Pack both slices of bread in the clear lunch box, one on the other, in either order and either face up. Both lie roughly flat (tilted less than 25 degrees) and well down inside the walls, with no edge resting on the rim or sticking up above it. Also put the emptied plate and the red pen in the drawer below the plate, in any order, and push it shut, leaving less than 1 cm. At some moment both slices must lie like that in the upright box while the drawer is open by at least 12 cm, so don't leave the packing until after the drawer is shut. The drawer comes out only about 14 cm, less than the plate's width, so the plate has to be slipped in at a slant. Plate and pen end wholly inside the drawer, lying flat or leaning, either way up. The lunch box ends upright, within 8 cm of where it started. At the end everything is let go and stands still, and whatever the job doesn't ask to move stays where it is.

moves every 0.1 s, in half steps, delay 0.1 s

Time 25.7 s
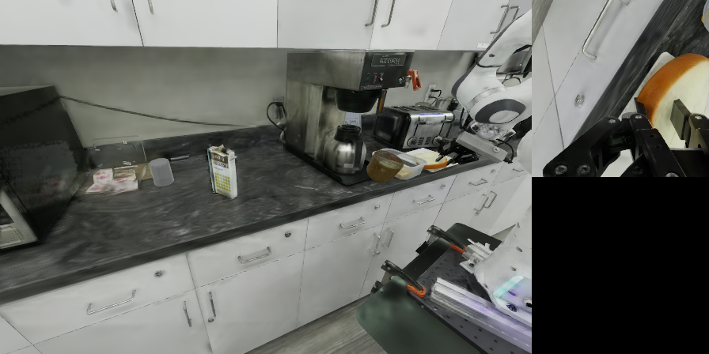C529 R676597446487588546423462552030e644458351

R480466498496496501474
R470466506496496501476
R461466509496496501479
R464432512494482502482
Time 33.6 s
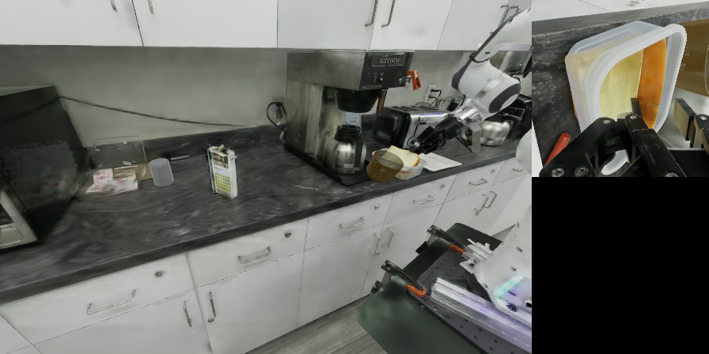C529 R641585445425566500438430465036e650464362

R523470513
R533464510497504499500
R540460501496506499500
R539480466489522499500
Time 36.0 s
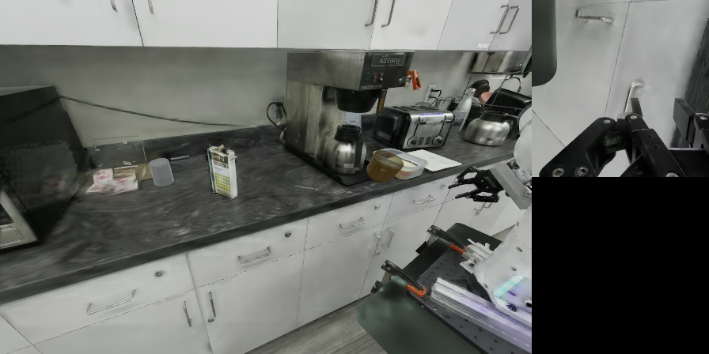C529 R670612414464574556456433560036e652459350

R549588528500532506500
R538574525500524506500
R525574538500520506500
R517572551501518504500
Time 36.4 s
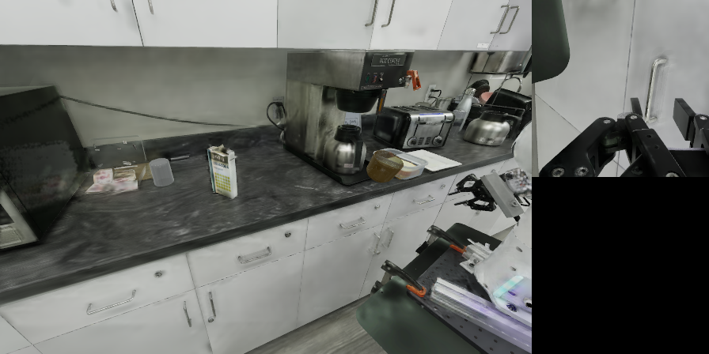C529 R676621418471574561466433566036e656465361

R508554544501512504500
R495550548501506504500
R489542550
R486538553
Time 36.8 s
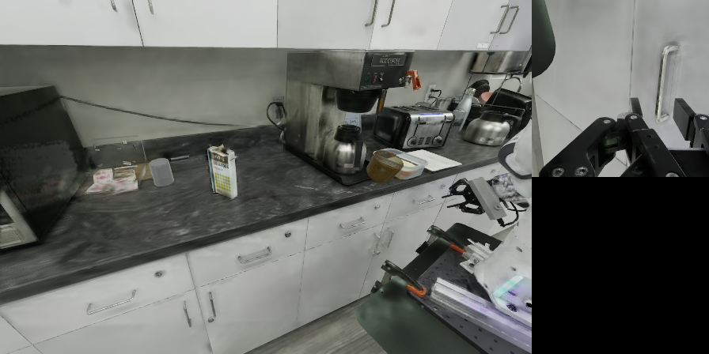C529 R678630426474573563472432568036e659472372

R487528538
R487524532
R489522525
R491518524
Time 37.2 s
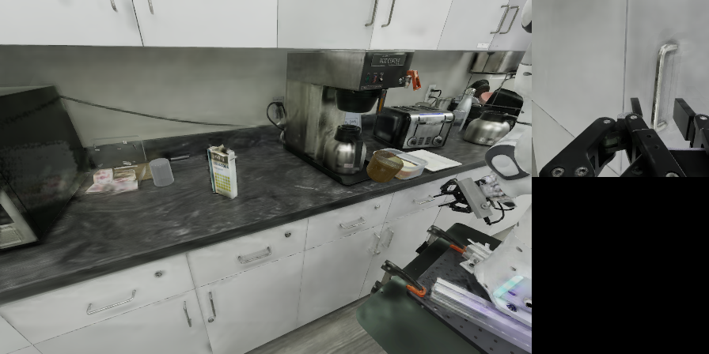C529 R676634433474573563472431567036e659476377

R492516520
R493516517
R494514513
R494514513
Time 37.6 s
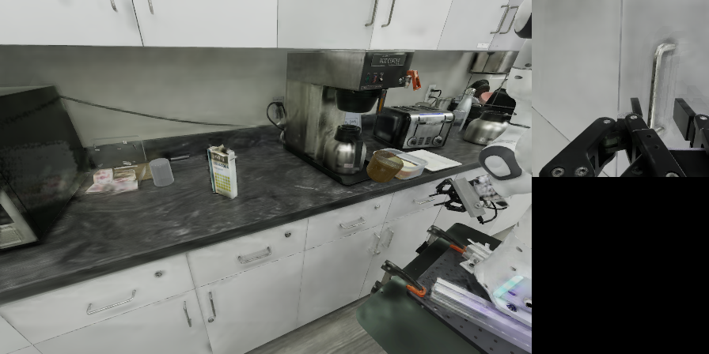C529 R675636436474572564471431566036e658478379

R494512513
R495512510
R495510504496504501500
R497508499496504501500
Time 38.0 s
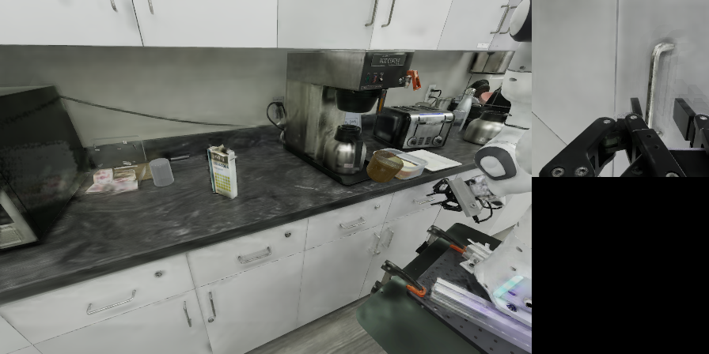C529 R674637439473572564471430566036e658480381

R498506494496504499500
R500504494496504499500
R500502494
R500502494
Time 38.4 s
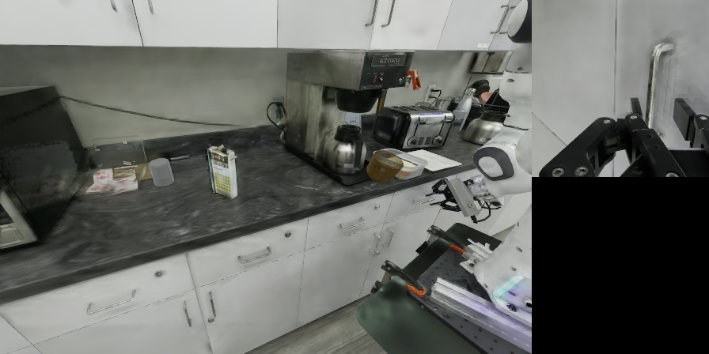C529 R674637440474572564472431566036e658480381

R500502494
R499500496
hold
hold
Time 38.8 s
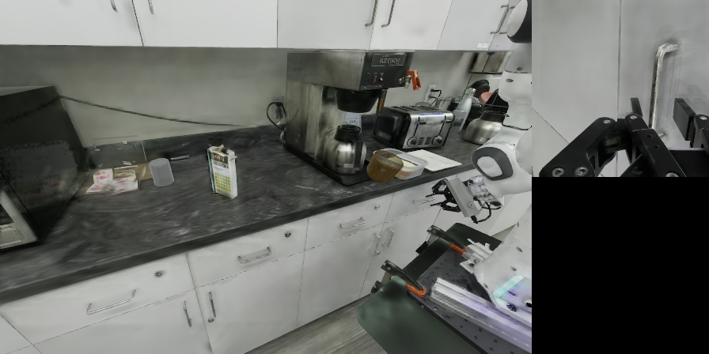C529 R674638439475573564472432568036e658480381

hold
hold
hold
hold
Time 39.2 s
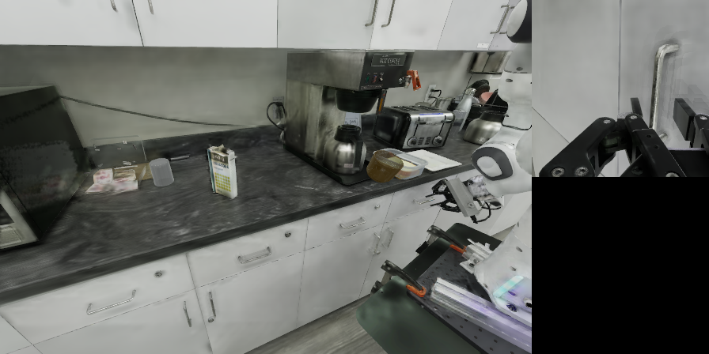C529 R674638439475573563473432568036e658480382

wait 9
R494510508
R489522518
R490526520
R492530521
R499532515498498501464
R505530509497498499464
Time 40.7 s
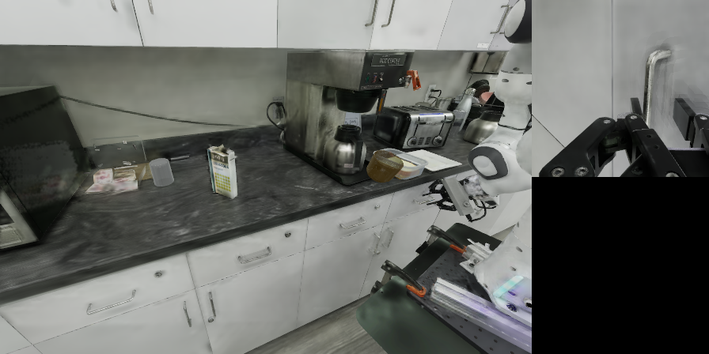C529 R672638441475573564473431567034e657481382

R509526503497500499468
R509524501498500501478
R515516487503500501488
R523508467503500501493e518504496
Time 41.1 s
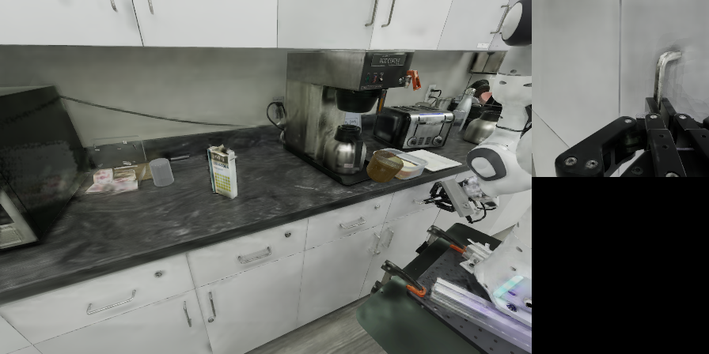C529 R672640440475574562473433569008e657482383

R532508439503500501492
R544508412503498501492
R548508402
R553508387
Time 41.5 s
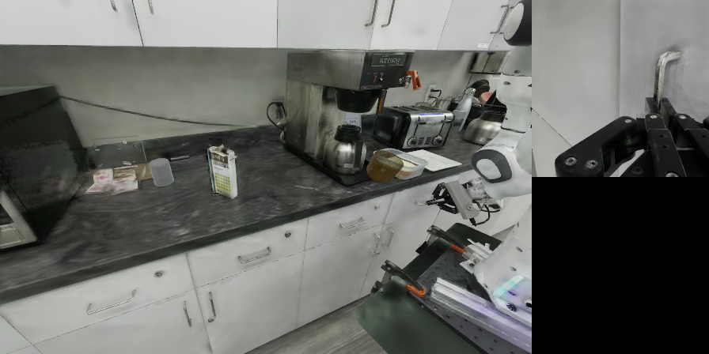C529 R673640438474573563473432568008e658482383

R556508382
R551508394
R551506394
R551506394
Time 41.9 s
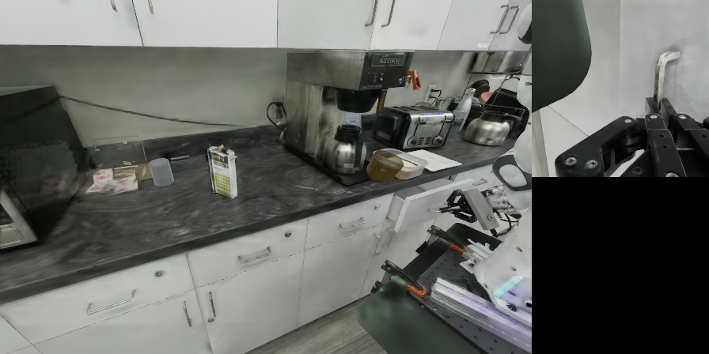C529 R679640423474573563473432568008e663480379

R549506401
R546506409
R541506425
R535506440
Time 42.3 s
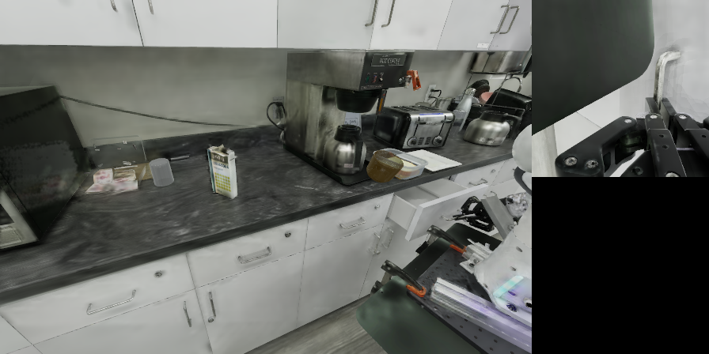C529 R684640412474573563473432568008e667480376

R528506457
R523506467
R519506475501500497522
R519506475501500497522
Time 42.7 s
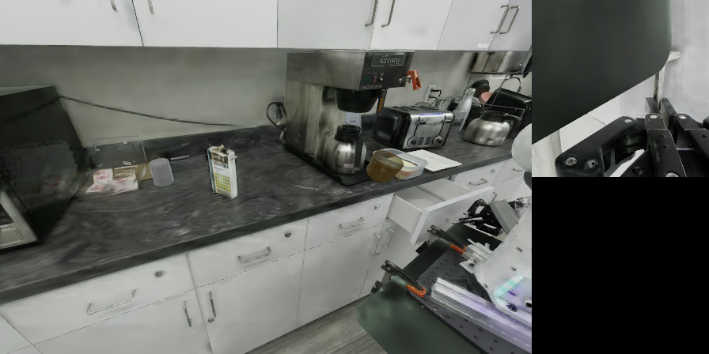C529 R685640408474573563473432568008e669480375

R520506477501500497521
R513506481502498499511
R506506487
R503506491
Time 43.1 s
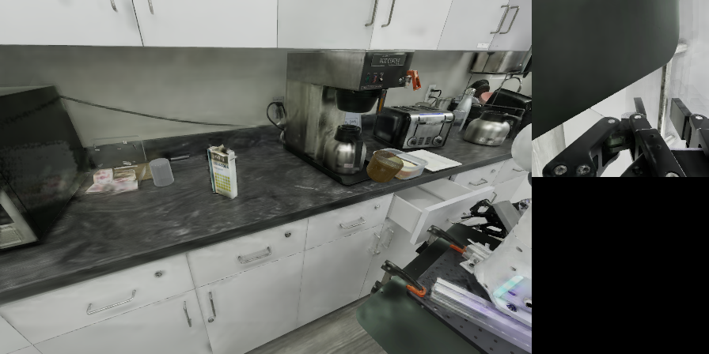C529 R687640406475574563474432569030e670480375

R500506494
R497504499
R499504503
R499502504
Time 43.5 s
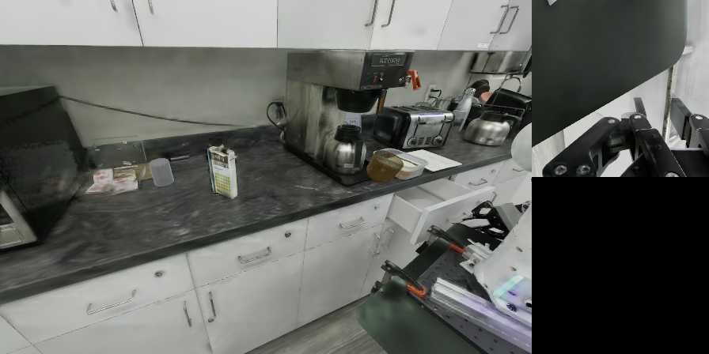C529 R688641404475573563473432568030e671480375

R501500504
R503500503
R503468503
R503434501503502501500
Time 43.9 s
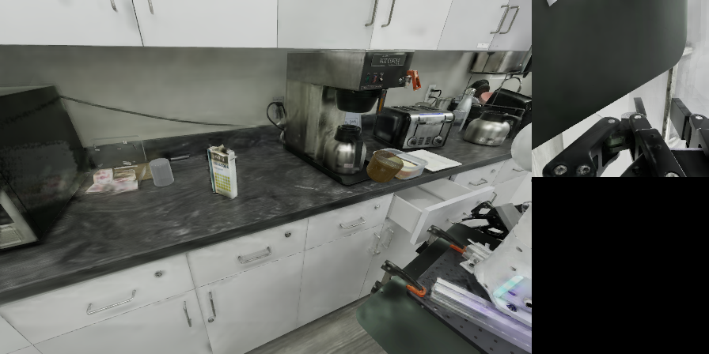C529 R687641405474573563473431567030e671480374

R499386504509506501500
R494346508514508504500
R486318509516510505500
R481352506512510504500
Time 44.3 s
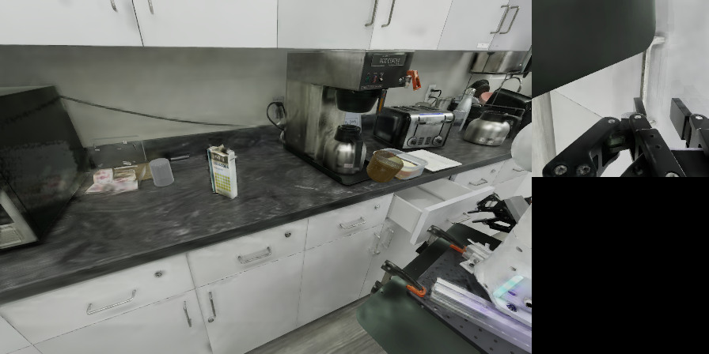C529 R689630406473570566473429564030e668473367

R478350503512510504500
R476358510512510504500
R479354520515510506500
R487362542517510507500
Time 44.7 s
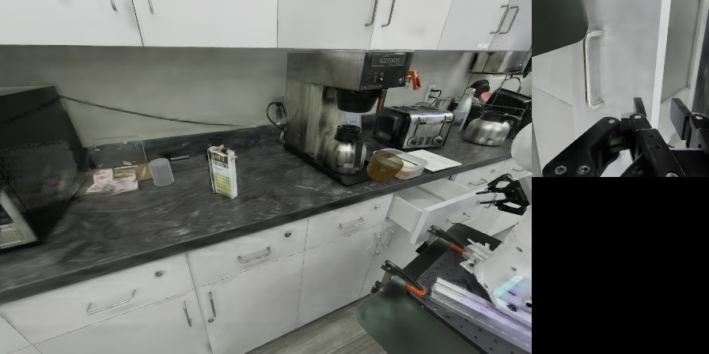C529 R689611408473564572476423559030e660461350

R490374560518510509500
R493404574518510509500
R494432578513508508500
R495454580511506509500
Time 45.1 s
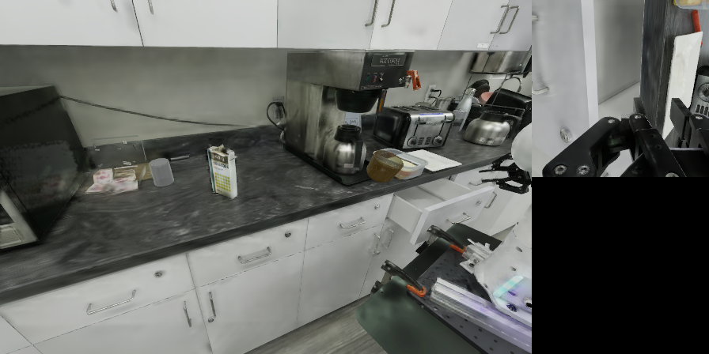C529 R690595415474556578480418553030e653456337

R496472563509506508500
R498480558507506508500
R500488551507506508500
R502490550505506509500
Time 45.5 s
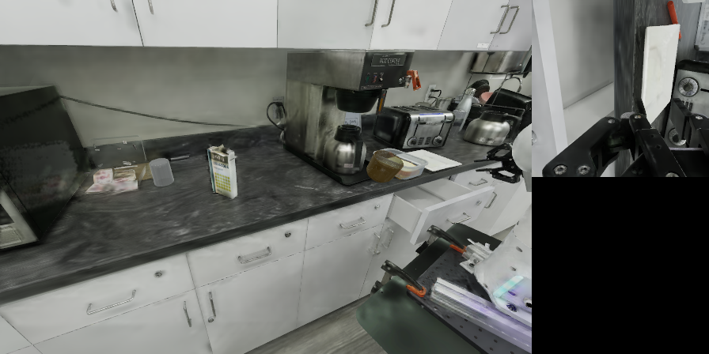C529 R690589424474551582482414548030e652456337

R501494548504504507500
R500496544503504508500
R500498538502504506500
R499498536502504506500
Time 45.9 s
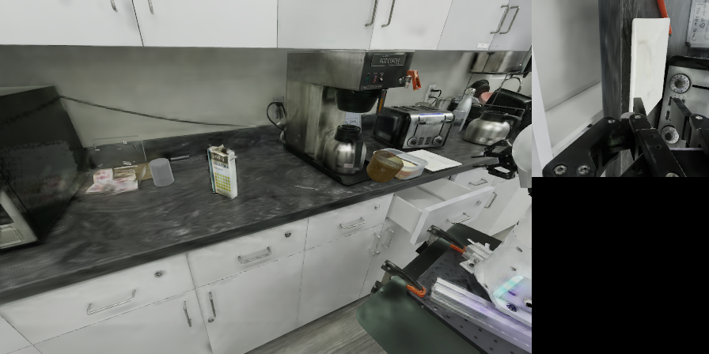C529 R691587429474548584483412545030e653456339

R499496534502504506500
R499496534503506508500
R497496530502506506500
R496498525500504506500
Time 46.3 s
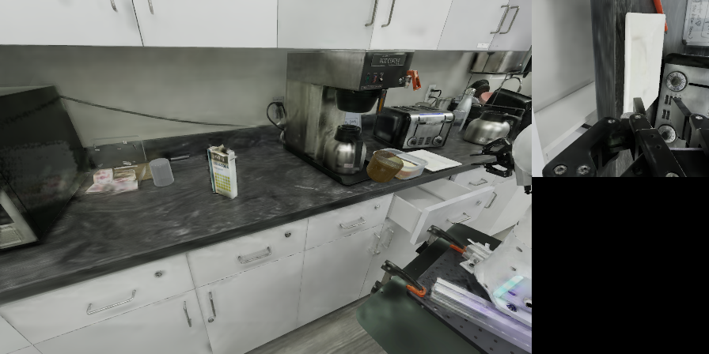C529 R691586432474546585484411543030e654457341

R494500521500504506500
R495500516500504506500
R494500515499504504500
R494500515499504504500
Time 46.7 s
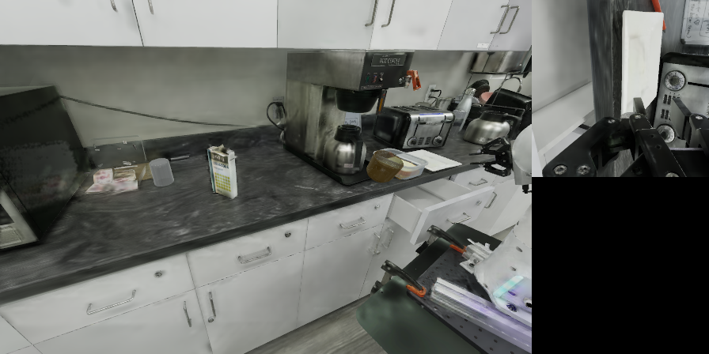C529 R692586433474546585484411543030e654457342

R494500515499504504500
R494500513
R497502509
R499502504
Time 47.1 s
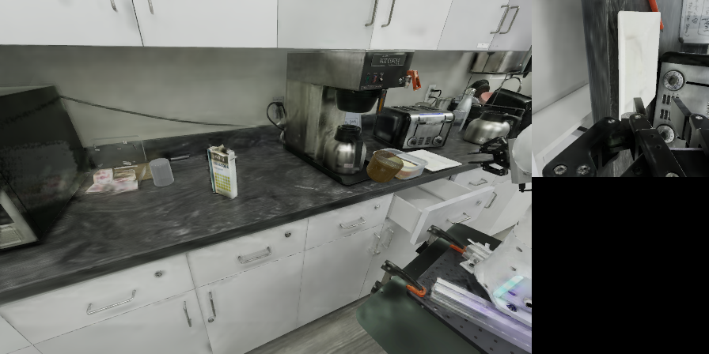C529 R691586435474545585486411543030e654457343

hold
R504502499
hold
hold
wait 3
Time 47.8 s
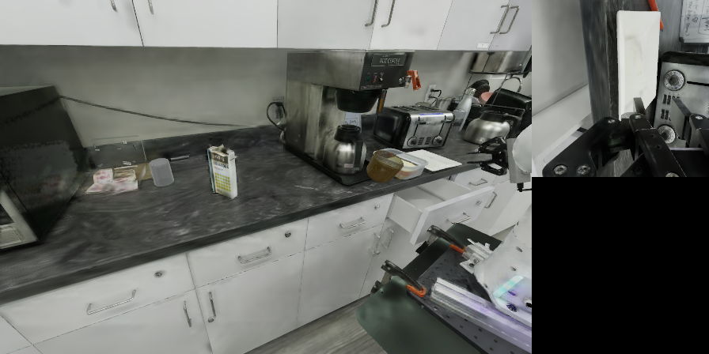C529 R691586435474545585487411543030e654457343

hold
hold
R495524516497502497511
R490548535496502493511
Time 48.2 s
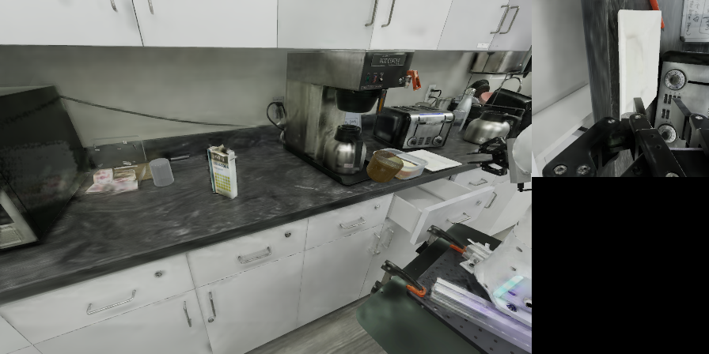C529 R691586435474546585487411544032e654458344

R488556540495502491508
R484572547492500490510
R487582551492500488510
R494572544492500488507
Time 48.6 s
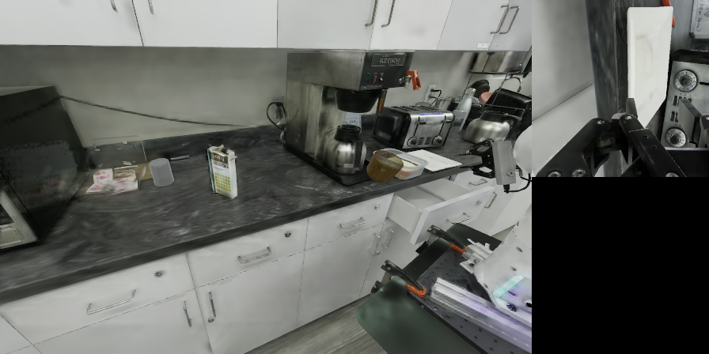C529 R689593441478548585487412546048e654460351

R494568540494498489500
R496560537497498491500
R499552534497500492500
R498548532500500494500
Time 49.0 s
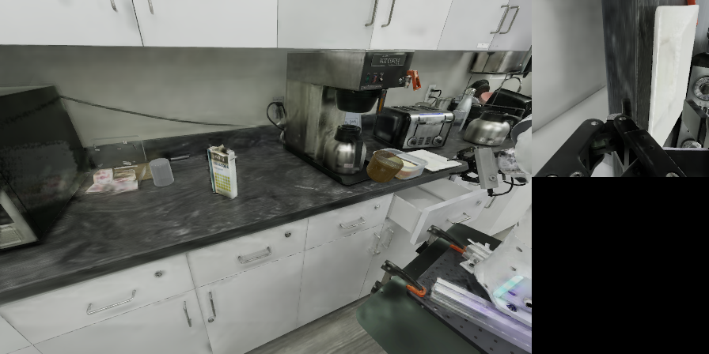C529 R687602447479551583485414549052e655464360

R499542528500498494500
R499538522500498494500
R503532514
R504526507
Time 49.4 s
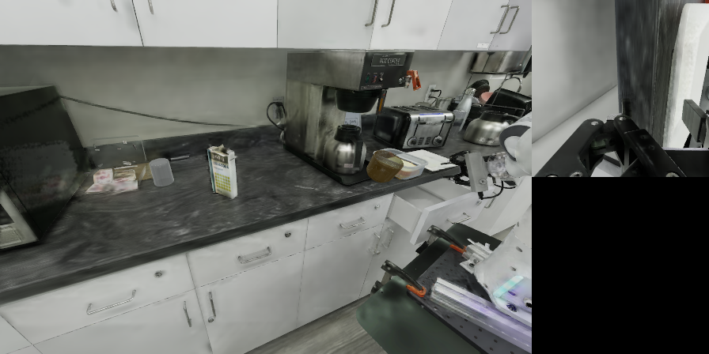C529 R686608451480553583484415550052e656468366

R508518493
R513510481503498497500
R518506465
R523506448
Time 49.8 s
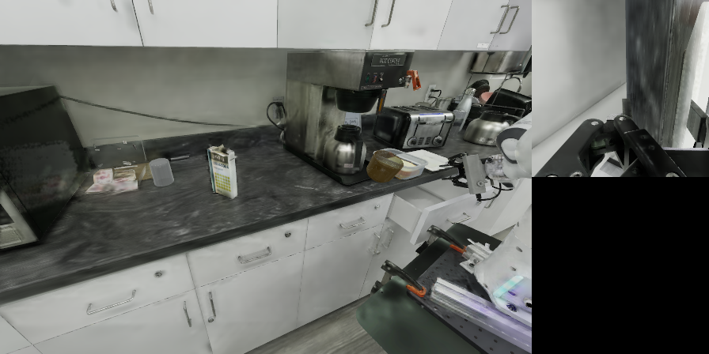C529 R686610451481553583484415551052e657469368

R527506434
R527506424
R519506430
R510504440
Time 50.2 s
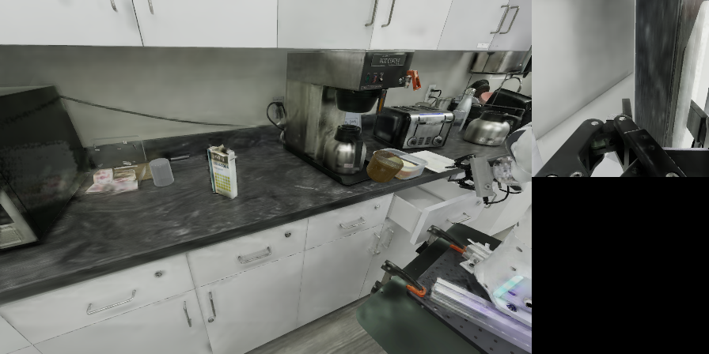C529 R689610447481552583484414549052e658469368

R501502451499496496500
R496500461499494496500
R491488472504494499500
R487478481508494499500
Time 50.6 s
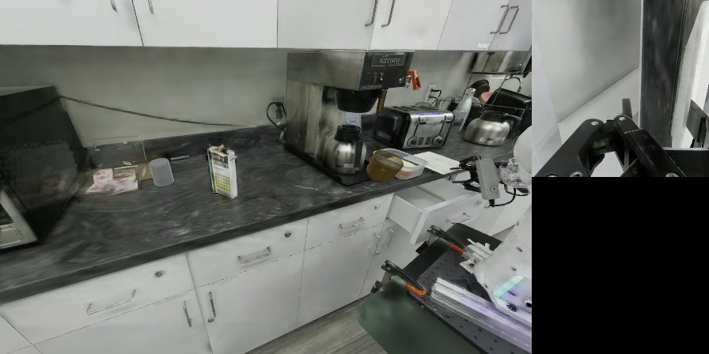C529 R691609444482552584484414549052e659469366

R483472493513494502500
R480466504518494503500
R481462513520496504500
R483462518522496503500
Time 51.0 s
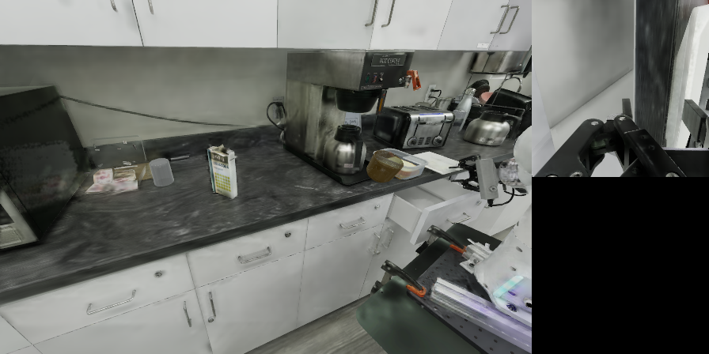C529 R690608445480548585485412546052e659469366

R484468520522498503493
R485476524520500504493
R489484516515500501495
R491490511512498498500
